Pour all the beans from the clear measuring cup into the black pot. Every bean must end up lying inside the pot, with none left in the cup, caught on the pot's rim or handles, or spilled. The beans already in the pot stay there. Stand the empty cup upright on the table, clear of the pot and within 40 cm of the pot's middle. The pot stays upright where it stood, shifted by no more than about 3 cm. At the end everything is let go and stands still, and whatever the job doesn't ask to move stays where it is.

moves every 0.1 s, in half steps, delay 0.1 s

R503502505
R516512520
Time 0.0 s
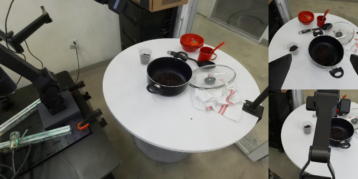C548 R488555397564562545558499419086

R533524541499500503500
R545540562498498504500
R554554579498498504500
R560574595499498506500
R559592607499498506500
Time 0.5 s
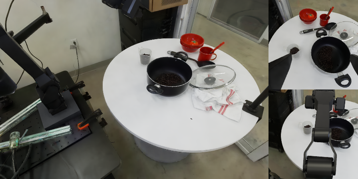C548 R498565411562565544559499419086

R552612615497498507500
R541628617496496505500
R529640613496496505500
R517650607498498504500
R503656597498498504500
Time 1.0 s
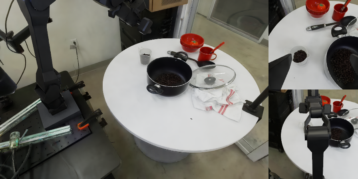C548 R507598438557570544562499421086

R493652582498498504500
R484642569498498504500
R480628555497498502500
R479608541
R484578526498500501500
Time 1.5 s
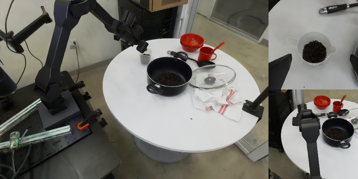C548 R503634455554573542563498422086

R490544514
R499514506
hold
hold
hold
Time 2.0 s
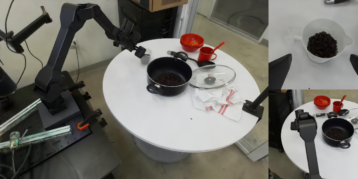C548 R501643457554573542563498422086

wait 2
R502512503506502491500
R508522504515504483500
R508520502513504484500
R509520503510504486500
R510520508510504486500
R511520505510504486500
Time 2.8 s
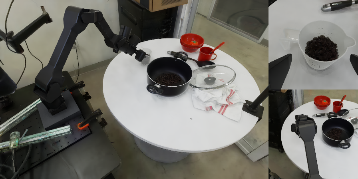C548 R504647458563562546560498420086

R509516506506502491500
R510516508504502495500
R510514508504502495500
R509512506
R509510506
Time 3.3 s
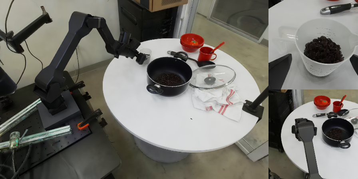C548 R506651460568555548558498419086

R508510504
R508510504
R508508504
R506506505
R506506505
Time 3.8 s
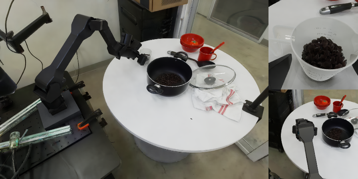C548 R508653461569555548558498419086

R505504504
R504506502
R505506504
R505508504
R505508504
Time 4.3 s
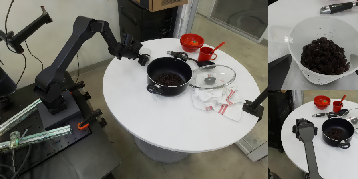C548 R509655462569555548558498419086

R506506505
R506506505
R506506505
R505506504
R504502502
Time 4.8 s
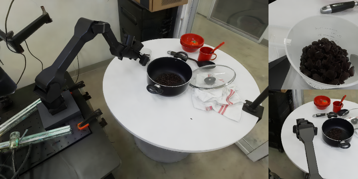C548 R511656463569555548558498419086

hold
hold
hold
R498500501500500500466
R498500501500500500466
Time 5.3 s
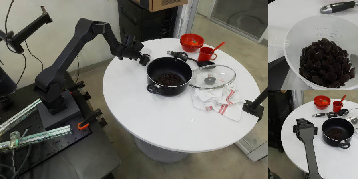C548 R511656463569555548558498419080

R500500500502500499479
R500500500500500500482
R500500500500500500482
R500502500500500500482
R498486501
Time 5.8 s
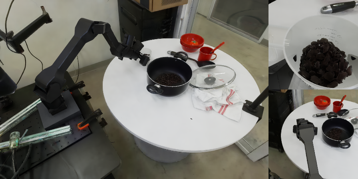C548 R511656464569555548558498419070

R496470505
R501438504508502502490
R503412505516504501490
R518398490523506506490
R526398478527508508490
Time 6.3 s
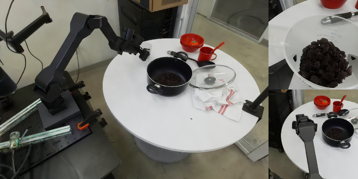C548 R511644464569552550557504418070

R539406461532510512490
R544414455533510513490
R550426449535512515490
R550432449535510515490
R545444452533510516490
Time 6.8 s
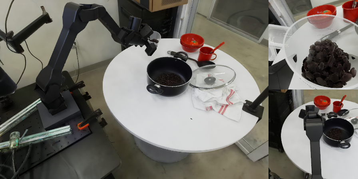C548 R522623455569545556546533418070

R541454457530508516490
R530466470524506510490
R516480481516504509490
R507490493508502504490
R503494498
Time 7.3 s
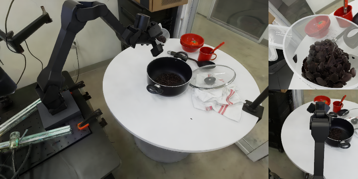C548 R530614447569541560536553423070

hold
hold
hold
R510496493512506507490
R518498483522512514490
R516498484518510512490
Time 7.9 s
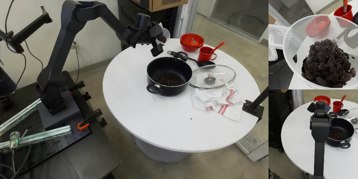C548 R531614446569539561532558425070

R516500484518510512490
R518500483523512516490
R514500485519510514490
R516502484522510514490
R516500484525510515490
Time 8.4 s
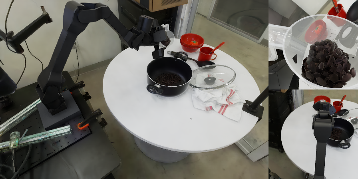C548 R535613442571537560517573434070

R512502489518508512490
R512502489519510514490
R512500489525512515490
R511500488531514520490
R511500488531514520490
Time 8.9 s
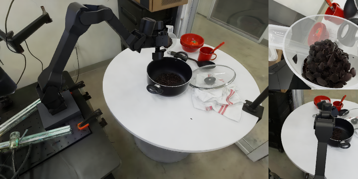C548 R539613439573534559500586450070

R509502492531514520490
R507502493532514519490
R507500493532514519490
R507502493532512519490
R507500493532512519490
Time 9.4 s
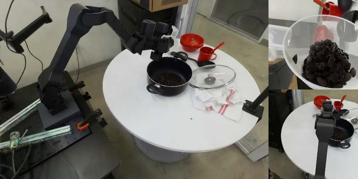C548 R541613438575530558480595476070

R506502491532512519490
R505502494532512519490
R507502493532512519490
R507500493532512519490
R507500493532512519490
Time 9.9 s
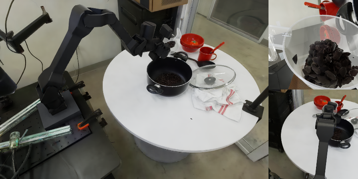C548 R542613436578527557464593506070

R507500493534512518490
R507502493534510518490
R506502491532510519490
R507502493532508522490
R505502494532508522490
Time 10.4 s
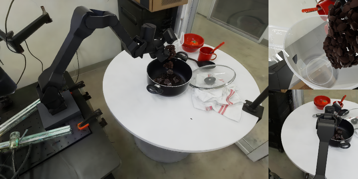C548 R544613434580523555452580536070

R505502494532508522490
R504502495519504514490
R504504495519504514490
R505502494526504516490
R503502498519504514490
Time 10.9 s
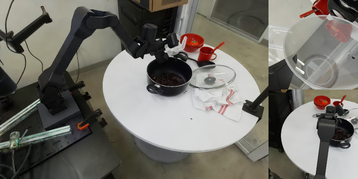C548 R546613433581523555445563555070

R503500498506502505490
hold
hold
R500500500477496484490
R500502500455490470490
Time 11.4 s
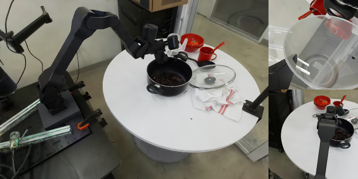C548 R546613432580523555443558558070

R500500500430484451490
R498502501414482442490
R499500498408480437490
R499502498407480438490
R500502500407480438490
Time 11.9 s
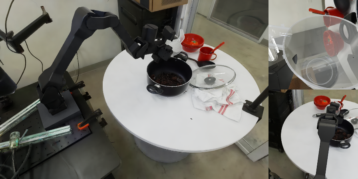C548 R546613432581523555474597497070

R500500500408480437490
R502500499408482437490
R500500500407482438490
R499500498421484448490
R500500500436486456490
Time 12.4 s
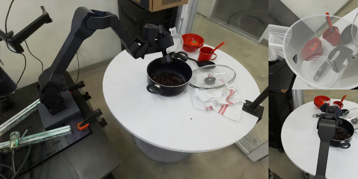C548 R546613432581523554529563428070

R500502500468492478490
R500500500488498493490
hold
hold
hold
